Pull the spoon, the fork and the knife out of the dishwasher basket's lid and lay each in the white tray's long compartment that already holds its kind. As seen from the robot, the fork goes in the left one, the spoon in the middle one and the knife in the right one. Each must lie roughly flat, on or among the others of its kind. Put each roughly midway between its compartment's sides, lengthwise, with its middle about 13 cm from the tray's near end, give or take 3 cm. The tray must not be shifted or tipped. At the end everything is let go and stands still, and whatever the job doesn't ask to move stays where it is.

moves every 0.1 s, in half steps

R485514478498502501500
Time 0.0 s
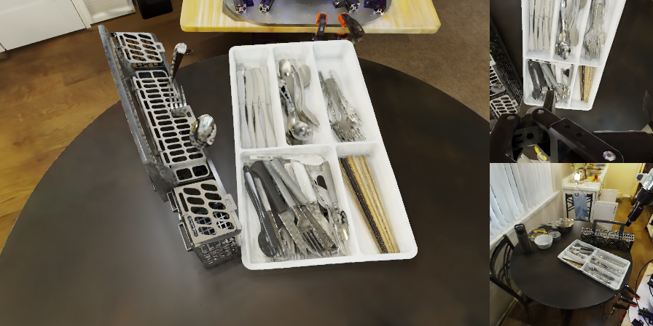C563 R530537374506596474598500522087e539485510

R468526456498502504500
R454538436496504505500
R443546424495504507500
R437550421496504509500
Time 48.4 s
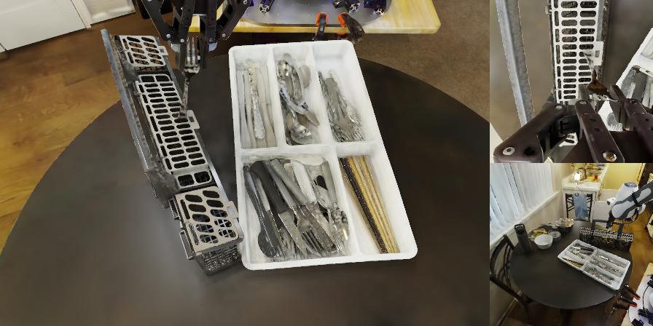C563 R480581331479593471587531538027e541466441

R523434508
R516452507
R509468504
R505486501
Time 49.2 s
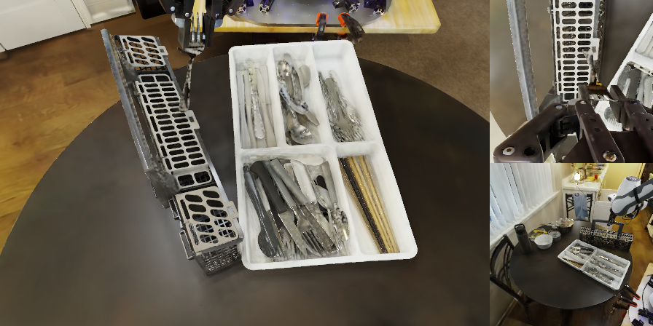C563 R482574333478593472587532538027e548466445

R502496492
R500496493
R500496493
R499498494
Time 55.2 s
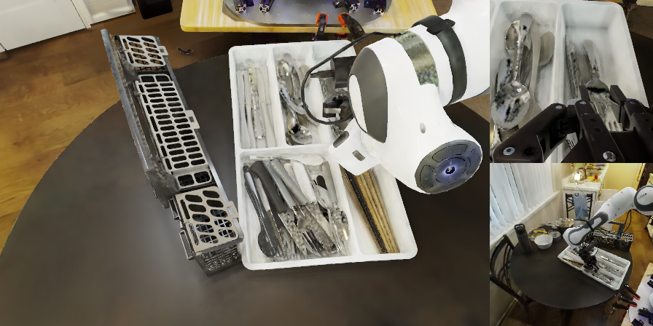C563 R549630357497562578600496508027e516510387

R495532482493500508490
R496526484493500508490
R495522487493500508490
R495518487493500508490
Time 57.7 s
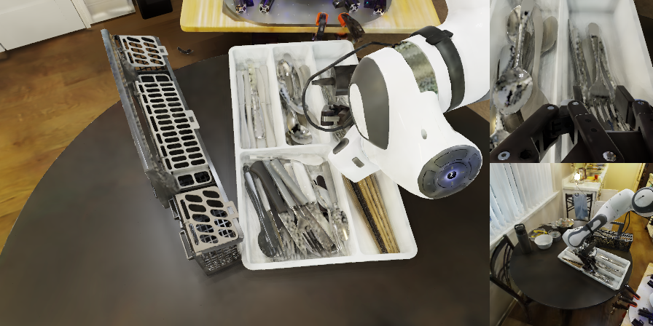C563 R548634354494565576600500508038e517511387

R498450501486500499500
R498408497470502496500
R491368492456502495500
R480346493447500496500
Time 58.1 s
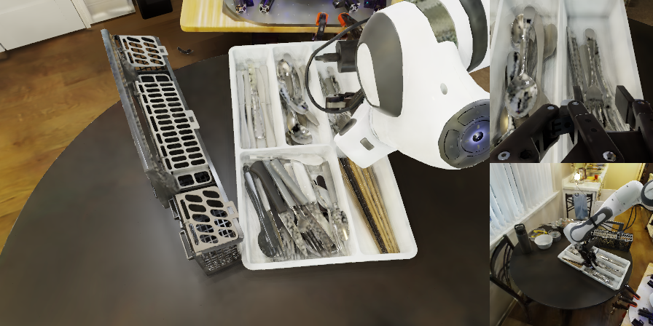C563 R548623352496573568600499506038e517500394

R465342495444498495500
R456348500443496498500
R447356496445496497500
R439362491444496499500
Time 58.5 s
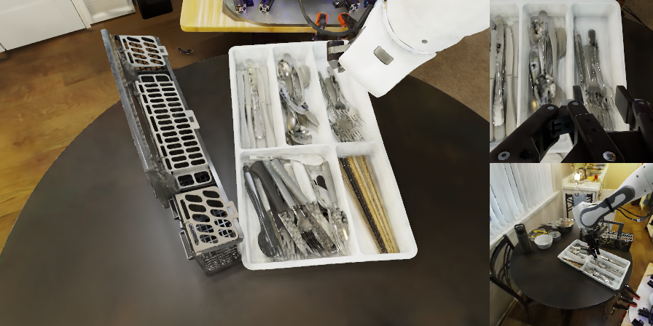C563 R543599350499588548600498505038e525477417

R452406493459496500500
R468448497472494504500
R488484500485494502500
R503504494491494496500
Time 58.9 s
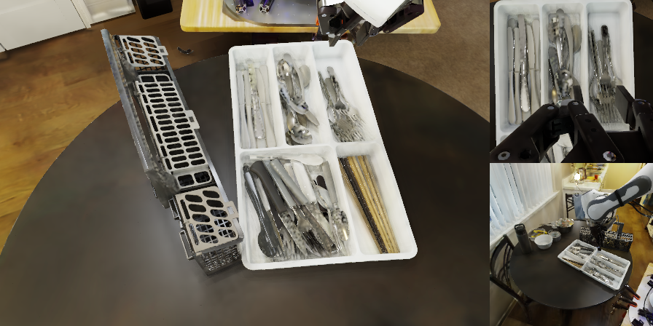C563 R538589351496593537600502506038e537469431

R506510487492494493500
R506508483493496492500
R504502484494496494500
R505500488
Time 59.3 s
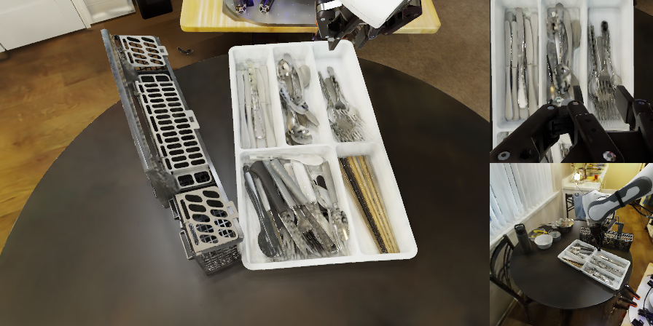C563 R538590350497594534600500507038e538469432

R507498492
R504498495
R502498496
hold
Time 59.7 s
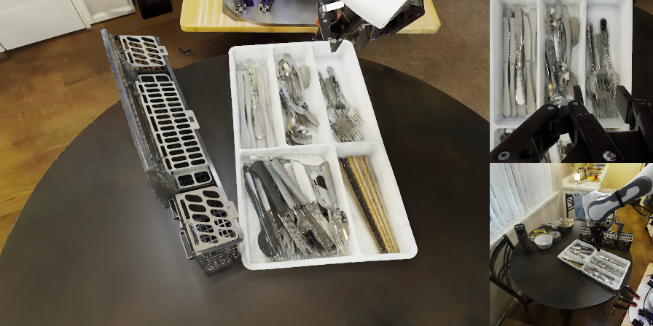C563 R538590349498594534600500508038e538469432

hold
hold
hold
hold
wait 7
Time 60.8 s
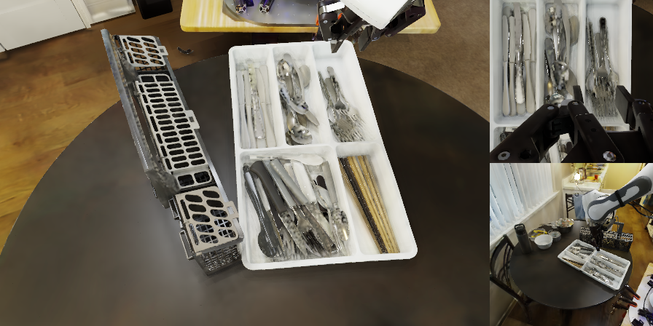C563 R538590349498594534600499508038e537469432

hold
hold
hold
hold
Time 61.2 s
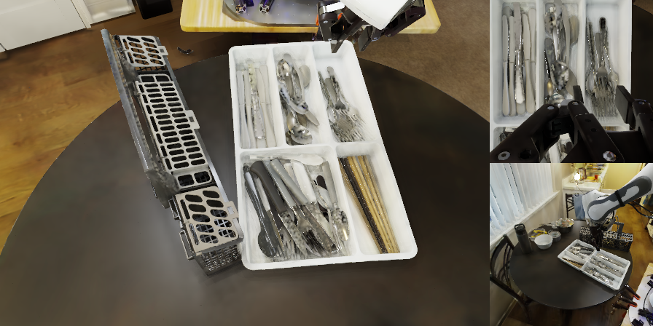C563 R538590349498594534600499508038e537469432

done
